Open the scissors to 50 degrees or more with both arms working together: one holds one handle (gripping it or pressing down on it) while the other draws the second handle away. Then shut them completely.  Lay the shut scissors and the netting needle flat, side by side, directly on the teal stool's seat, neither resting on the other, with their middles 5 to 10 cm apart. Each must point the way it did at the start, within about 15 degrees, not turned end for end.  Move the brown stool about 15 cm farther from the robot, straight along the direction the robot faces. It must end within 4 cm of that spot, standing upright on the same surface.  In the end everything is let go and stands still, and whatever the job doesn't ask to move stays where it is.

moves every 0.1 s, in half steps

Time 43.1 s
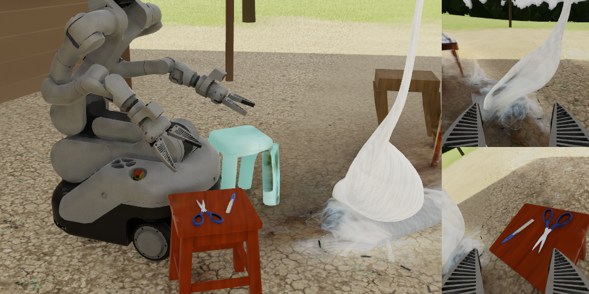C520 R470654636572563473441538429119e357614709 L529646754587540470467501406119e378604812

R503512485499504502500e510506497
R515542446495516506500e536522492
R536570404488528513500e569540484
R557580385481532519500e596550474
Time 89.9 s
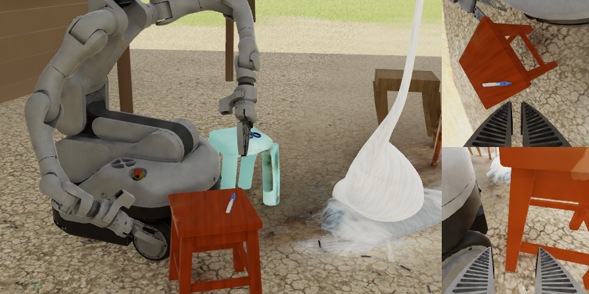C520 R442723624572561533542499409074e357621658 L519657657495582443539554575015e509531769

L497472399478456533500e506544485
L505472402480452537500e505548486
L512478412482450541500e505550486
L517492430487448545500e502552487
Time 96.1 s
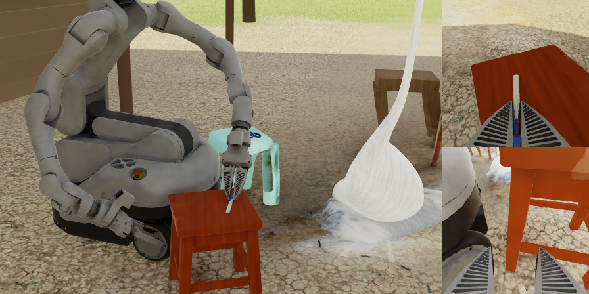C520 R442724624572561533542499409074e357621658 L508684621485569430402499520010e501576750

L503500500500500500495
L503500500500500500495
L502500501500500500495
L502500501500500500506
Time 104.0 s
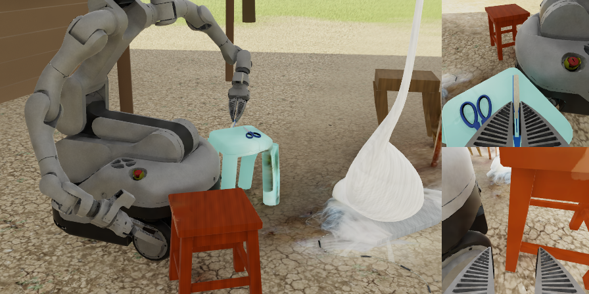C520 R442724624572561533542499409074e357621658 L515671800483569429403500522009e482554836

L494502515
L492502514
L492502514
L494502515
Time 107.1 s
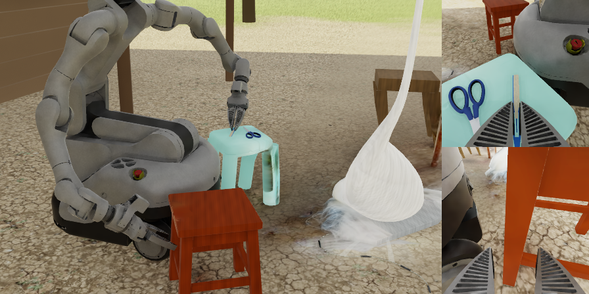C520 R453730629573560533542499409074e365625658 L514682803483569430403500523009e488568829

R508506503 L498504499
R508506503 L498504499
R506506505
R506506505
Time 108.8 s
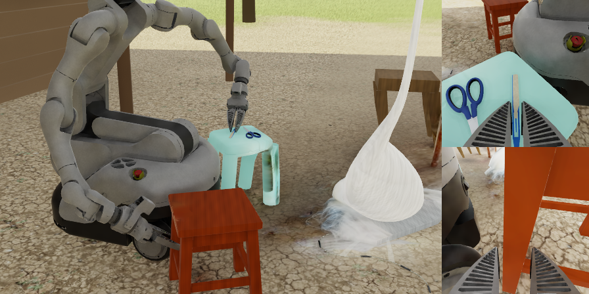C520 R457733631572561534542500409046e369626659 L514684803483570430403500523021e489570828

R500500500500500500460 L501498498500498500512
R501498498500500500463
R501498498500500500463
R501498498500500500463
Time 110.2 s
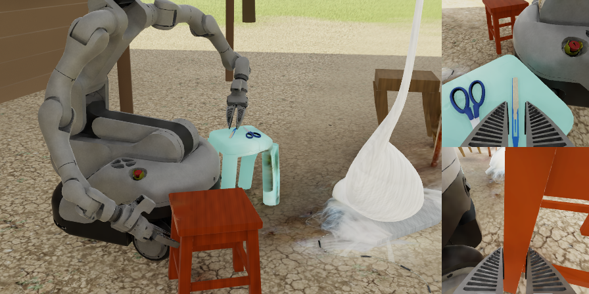C520 R456732631571562534543500410038e367625659 L514680804483570430403500523028e487565831

R506486495 L506472502
R510486493 L505470504
R513486492 L506468505
R512486491 L507476500
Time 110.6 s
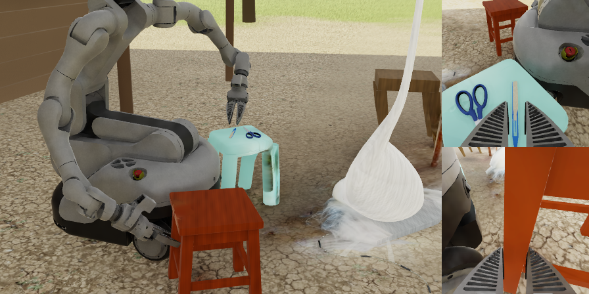C520 R457731631571562534543501410038e366625659 L514675805484570430403500523028e485559834

R516488489 L506478502
R521488488 L502472504
R524488488 L505468504
R520488490 L510476500e494486505
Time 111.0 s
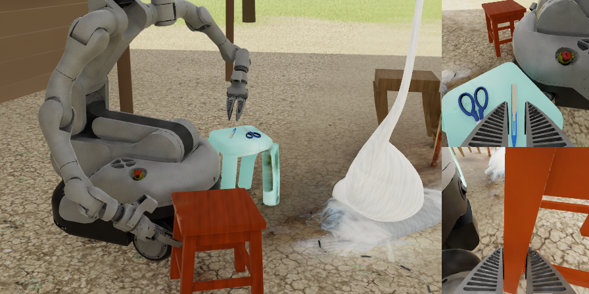C520 R459731630571562534543501410038e368626659 L513671806483570431403499523028e481555836

R526490489 L510476500
R532490487 L513468499
R528490489 L514474498
R528490489 L519476494
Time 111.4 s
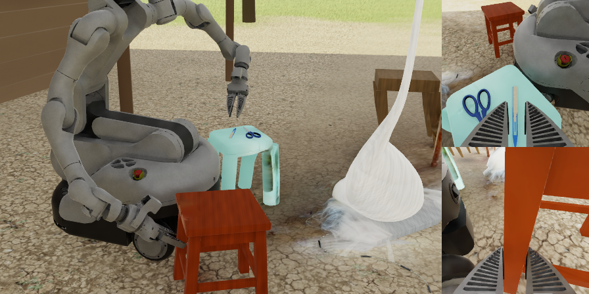C520 R462731629571562534542501409038e370626658 L514667806483570430403499523028e481552837

R534492488 L507480500
R532490487 L508480499
R532490487 L514484495
R535490486 L506494499
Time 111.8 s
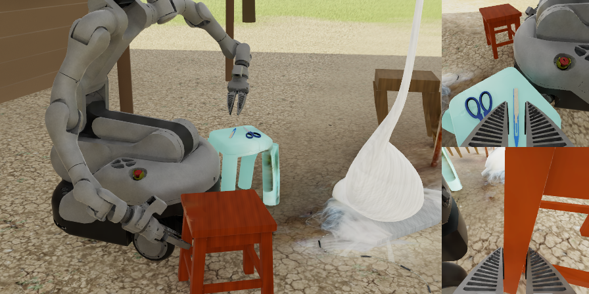C520 R467731627571562534542501409038e374627656 L515664806483570430403500523028e480551837

R537490487
R538490486
R536490484
R537490483
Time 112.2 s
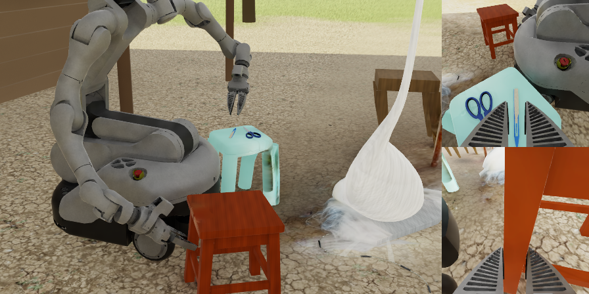C520 R472731625571562534542501409038e379627654 L515664806484570430403500523028e480551837

R528490489
R528490489
R532492487
R538490486
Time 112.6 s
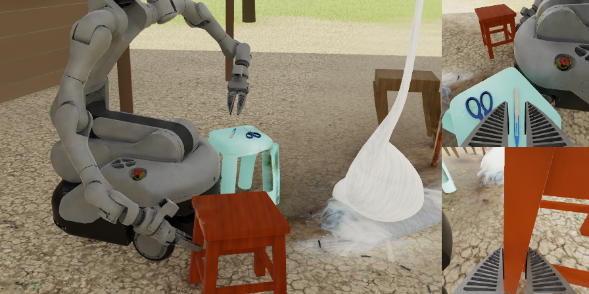C520 R477731624571562534542501409038e383627653 L515664806484570430403500523028e480551837

R527488490
R528490489
R532492487
R536488484
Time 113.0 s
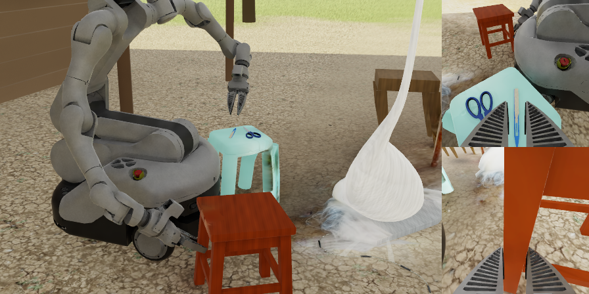C520 R481731622571562534542501409038e388627651 L515664806484570430403500523028e480551837

R535486486
R534488488
R531490488
R526490489
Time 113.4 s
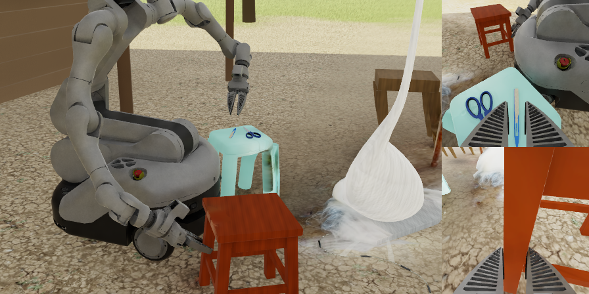C520 R485731621571562534542501409038e393627650 L515664806484570430403500523028e480551837

R524488491
R524488491
R524488491
R524488491
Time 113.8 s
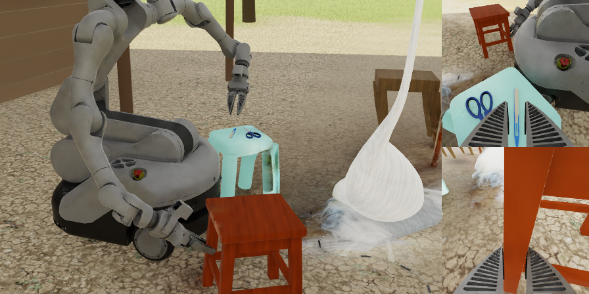C520 R488731620571562534542501409038e396627649 L515664806484570430403500523028e480551837

R519488491
R518488493
R518490493
R520488493
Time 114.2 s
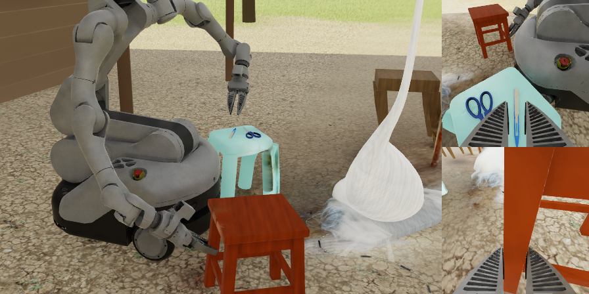C520 R490731619571562534542501409038e398626648 L515664806484570430403500523028e480551837

R520488493
R518488493
R518490493
R518490493
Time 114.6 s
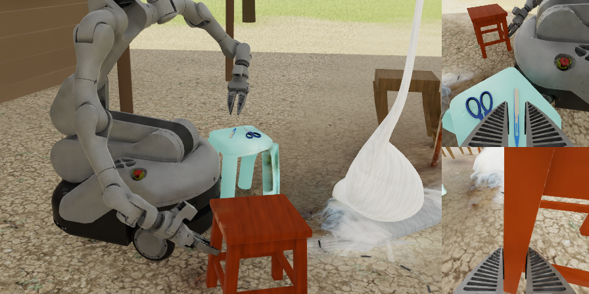C520 R491731618571562534542501409038e401626647 L515664806484570430403500523028e480551837

R518488493
R516488495
R511490496
R508492496
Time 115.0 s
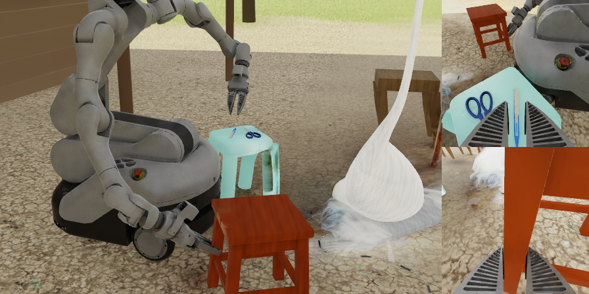C520 R492731618571562534542501409038e402625647 L515664806484570430403500523028e480551837

R505494496
R504496498
R503498500
R503496500
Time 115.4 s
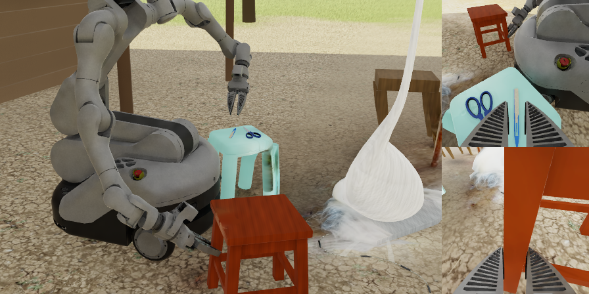C520 R492732618571562534542501409038e403625646 L515664806484570430403500523028e480551837

R504494498
R506492499
R506492499
R506492499
R506492499
R506494499
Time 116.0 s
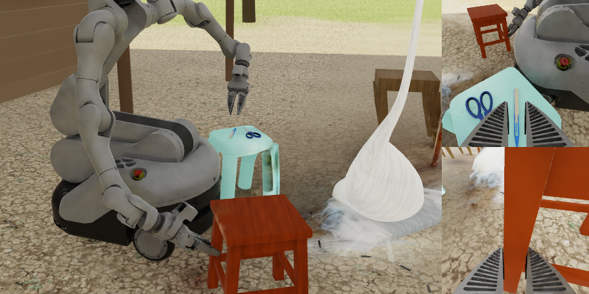C520 R492732618571561534542501409038e403625646 L515664806484570430403500523028e480551837

R506494499
R504496498
R503496500
R503496500
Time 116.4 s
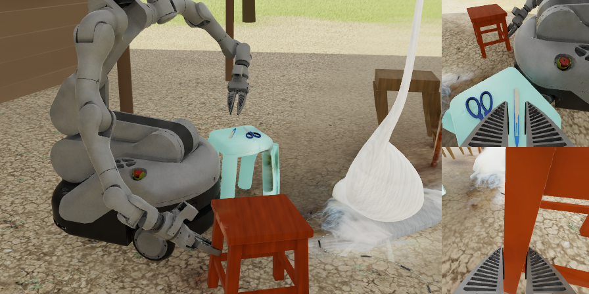C520 R492731618572561534543500410038e404625646 L515664806484570430403500523028e480551837

hold
hold
hold
R488498493500500500540 L500500500500500500540
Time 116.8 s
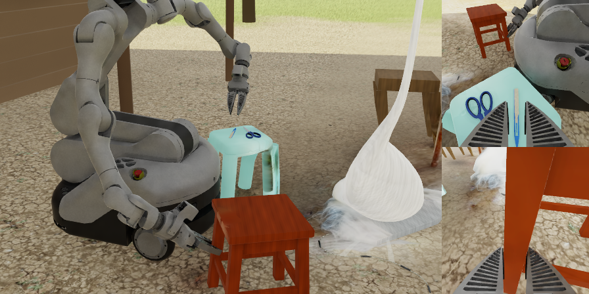C520 R492731618572561534543500410040e403625646 L515664806484570430403500523037e480551837

R480496490500500500540 L500500500500500500540
R474496488500500500538 L500500500500500500534
R471506496500500503513 L500500500500500500517
R472506494 L500500500500500500508
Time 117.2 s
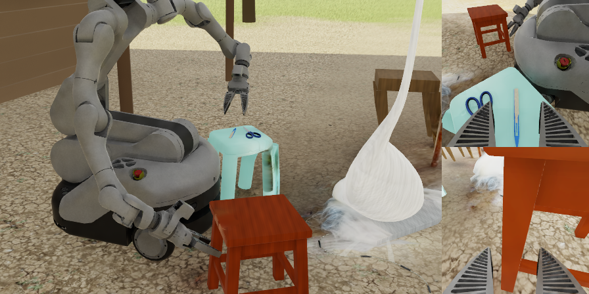C520 R490728616573559533543499410079e401625646 L515664806484570430403500523080e480551837

R474506495
R474506495
R475506497
R475508497
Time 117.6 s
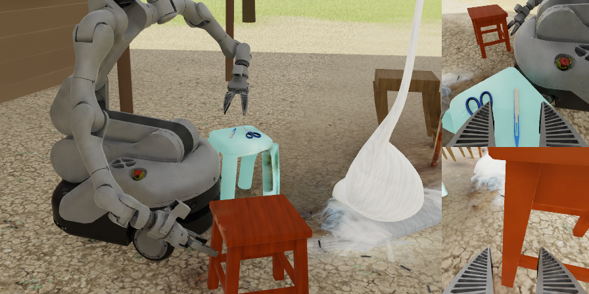C520 R488727614573559533543498410080e398625645 L515664806484570430403500523080e480551837

R477508498
R480508497
R480508497
R480508497
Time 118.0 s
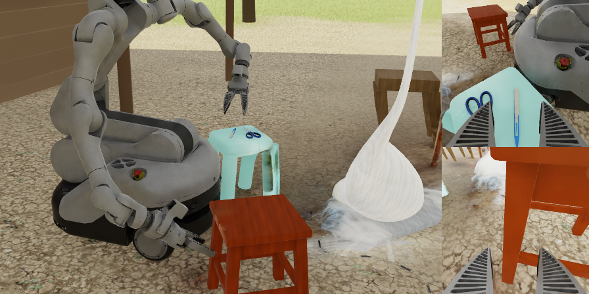C520 R485727613573559533543498410080e397625645 L515664806484570430403500523080e480551837

R480508500
R481508499
R480510497
R480508497
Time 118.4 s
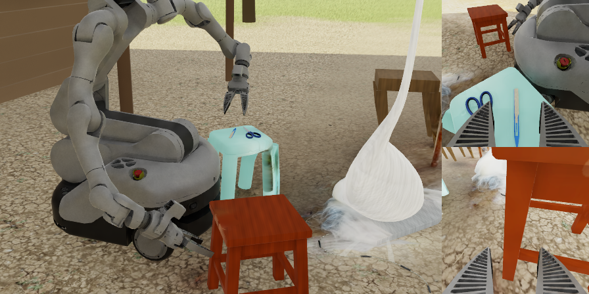C520 R484727613573560533543499410080e395625645 L515664806484570430403500523080e480551837

R481506499
R481508499
R481508499
R481506499
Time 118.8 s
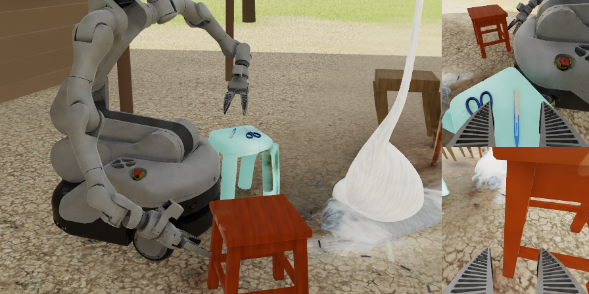C520 R482726612573560533543499410080e395625645 L515664806484570430403500523080e480551837

R483506500
R486508502
R489508502
R490508503
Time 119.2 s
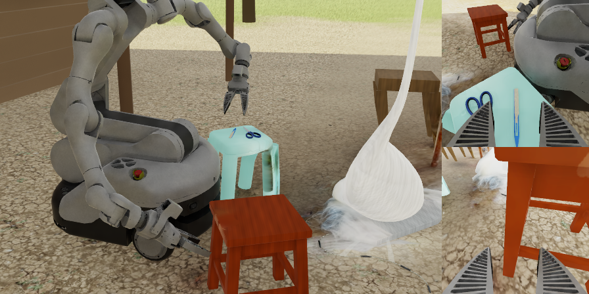C520 R482726612573560533543498410080e394625645 L515664806484570430403500523080e480551837

R490510503
R489510502
R492508501
R494506501
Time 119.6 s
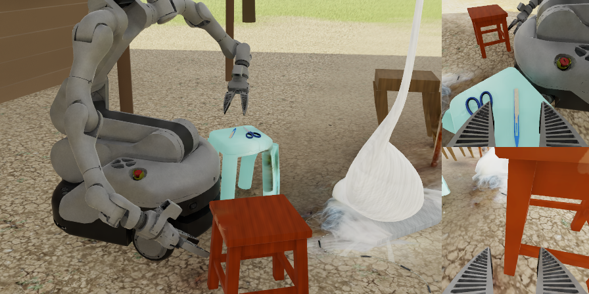C520 R481727612573560534542499409080e393625645 L515664806484570430403500523080e480551837

R496504502
hold
hold
hold
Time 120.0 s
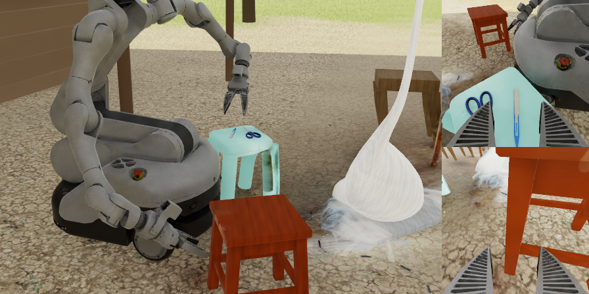C520 R480727612572560534543499410080e393625645 L515664806484570430403500523080e480551837

hold
hold
hold
hold
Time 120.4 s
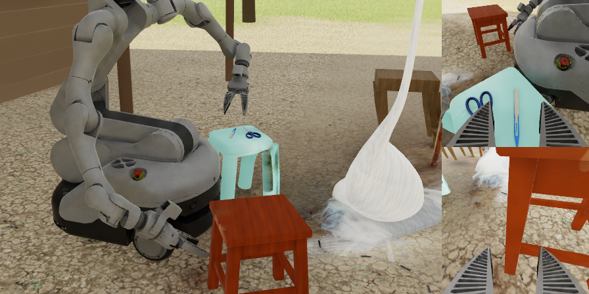C520 R480727612572560534543499410080e393625645 L515664806484570430403500523080e480551837

hold
hold
hold
hold
